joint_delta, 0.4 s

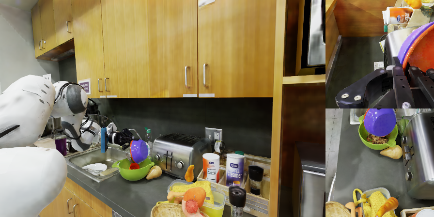R joints 41 54 -7 -75 -67 76 41, 646 146 226, 20 -98 -7, 0 7 -100, 7. Camera -91 -391 489, 89 44 -9, 44 -90 -3

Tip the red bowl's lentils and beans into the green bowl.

R407462537571650504466493
